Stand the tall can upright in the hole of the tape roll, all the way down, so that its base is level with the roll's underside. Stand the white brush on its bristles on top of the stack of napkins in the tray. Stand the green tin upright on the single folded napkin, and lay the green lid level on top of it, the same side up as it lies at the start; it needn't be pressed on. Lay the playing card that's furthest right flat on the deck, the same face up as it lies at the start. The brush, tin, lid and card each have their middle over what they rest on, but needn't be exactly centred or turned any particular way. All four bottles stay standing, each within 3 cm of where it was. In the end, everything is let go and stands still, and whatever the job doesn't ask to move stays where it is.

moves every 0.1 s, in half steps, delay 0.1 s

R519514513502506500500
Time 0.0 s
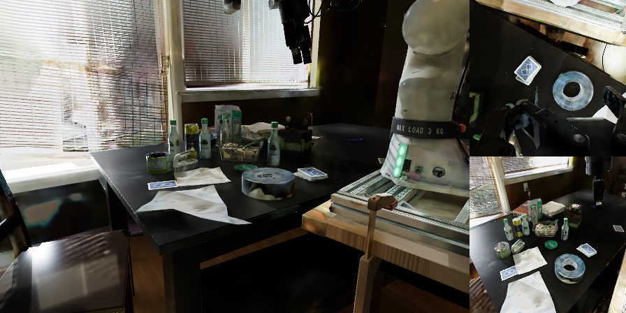C514 R549489460522597495453506412087e632394400

R538530528502512500500
R557542543503518503500
R569548553505522503500
R575548556507524504500
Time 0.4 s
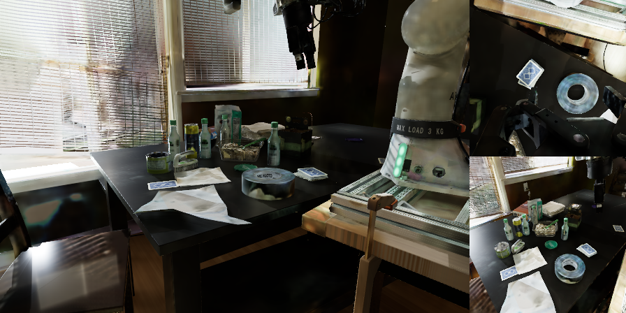C514 R553493463522597493448505415087e632394400

R573548554507524504500
R574548552509524504500
R574548552509524504500
R574546552509524504500
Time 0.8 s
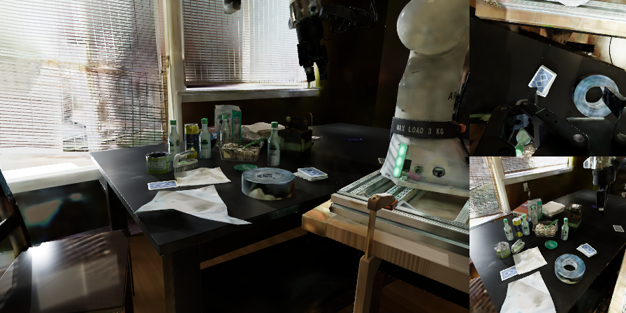C514 R564501470520598491438506422087e632394398

R572546551509526504500
R572546551509526504500
R572548551509526504500
R572548551507528504500
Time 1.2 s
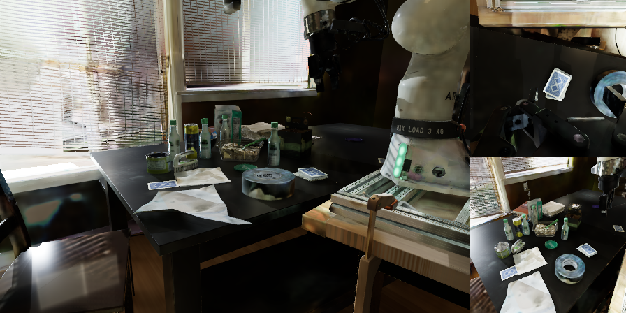C514 R574508477517598491429506430087e630394396

R571550553508528502500
R571552553506528501500
R571554553506530501500
R571554553506530501500
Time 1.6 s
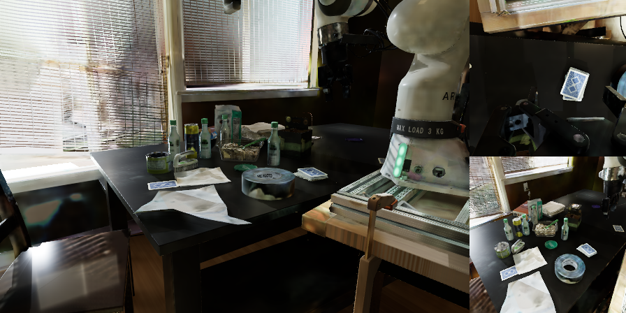C514 R584515484514599492420506440087e627393397

R571554555506530501500
R571554555506532500500
R571554553504532499500
R571556553504532499500
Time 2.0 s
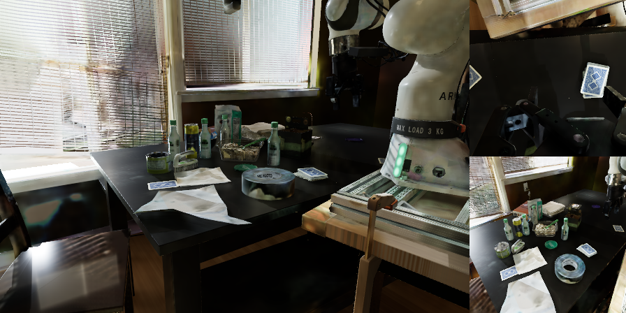C514 R594522491511599493412506453087e622391404

R573556555504530499500
R574554558504528499500
R576552560504528499500
R577552565502526499500
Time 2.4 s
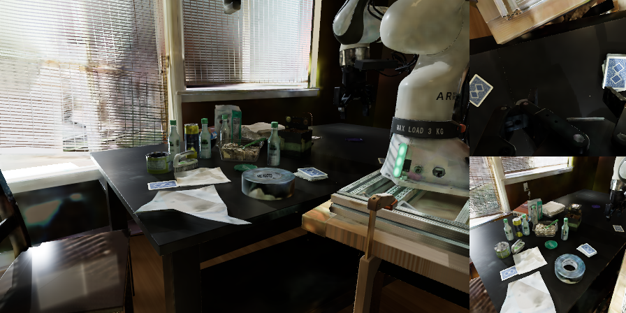C514 R603530497508599493406505466087e618389414

R577552565502526499500
R578554565502524499500
R578556565502524499500
R577556565502526499500
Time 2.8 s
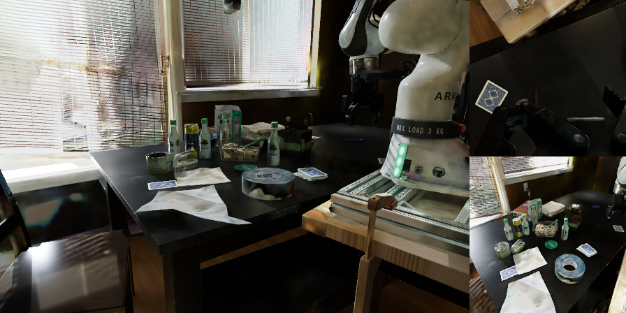C514 R614537504506600494402505479087e615388427

R577556565502526500500
R577556565502526500500
R577558565502524500500
R579558563502524500500
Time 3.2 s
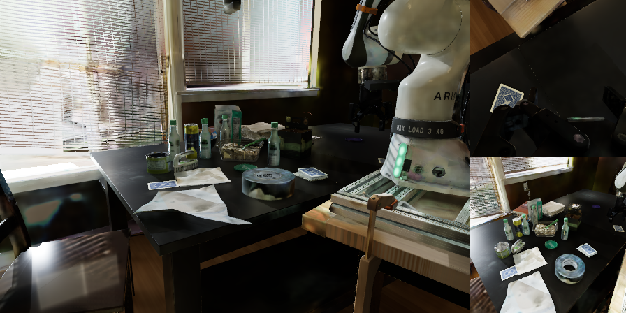C514 R623545512504600495400504493087e613390442

R579558563504526501500
R579558563504526501500
R577558565504526501500
R574560566504526501500
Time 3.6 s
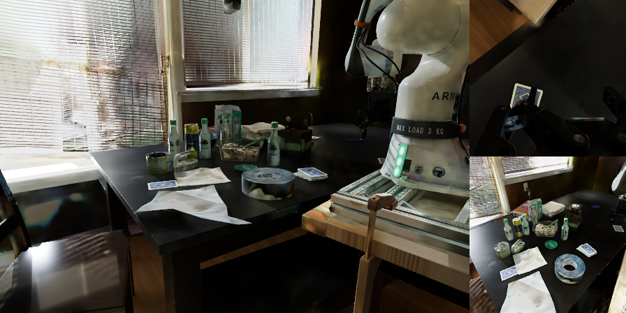C514 R634552519502600496400503508087e612395455

R572560568504524501500
R570560567504524501500
R568560565504522501500
R551546552504516501500
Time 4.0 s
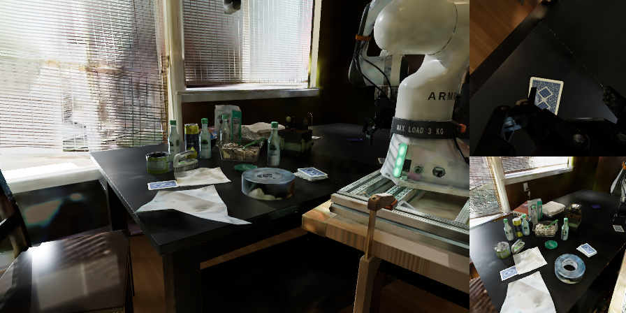C514 R644559526502600497402502521087e614402467

R544546548503514503500
R536544544503514503500
R533540541505512503500
R528534536504510501500
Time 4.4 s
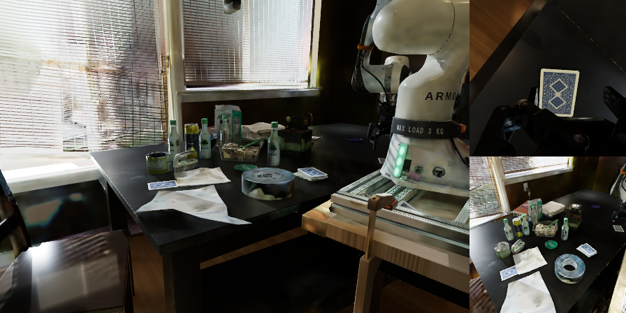C514 R651566530501600498404502529087e617408474

R521532530504508501500
R516530527504506501500
R510528525
R511526521
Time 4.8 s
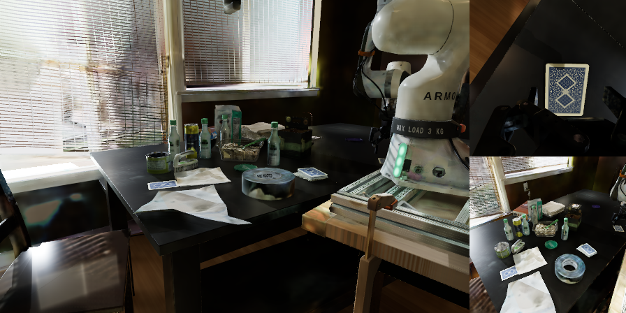C514 R654570533501600498405501533087e619412478

R511524521
R512522519
R512522519504502501500
R510518519
